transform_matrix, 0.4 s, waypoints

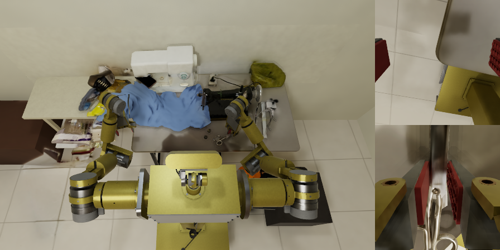R 436 -242 50, -2 1 -100, -83 -55 1, 16. L 416 380 128, -2 -1 -100, 23 -97 1, 80. Camera -168 13 1335, 46 0 -89, -1 -100 -1
right matrix: 0.555 -0.832 -0.016 0.436 -0.832 -0.555 0.009 -0.242 -0.016 0.008 -1.000 0.050; gripper: 0.016
left matrix: 0.972 0.234 -0.017 0.416 0.234 -0.972 -0.014 0.380 -0.019 0.010 -1.000 0.128; gripper: 0.080

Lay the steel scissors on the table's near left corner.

right matrix: 0.191 -0.981 -0.025 0.435 -0.977 -0.193 0.089 -0.138 -0.092 0.007 -0.996 0.087; gripper: 0.000
left matrix: 0.829 0.558 -0.032 0.428 0.557 -0.829 -0.052 0.262 -0.055 0.025 -0.998 0.146; gripper: 0.077
